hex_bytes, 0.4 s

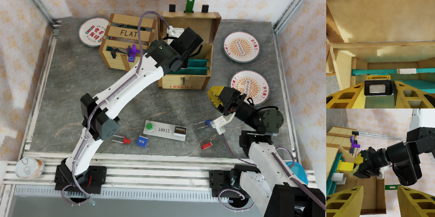R 154 594 257, -83 -12 54, 2 -98 -18, 43. L 33 656 431, 3 79 62, 100 0 -4, 33. Camera 844, -1 95 32, 100 1 0

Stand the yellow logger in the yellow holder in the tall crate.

8008008008008008008E681A8267D77DB853808FFF
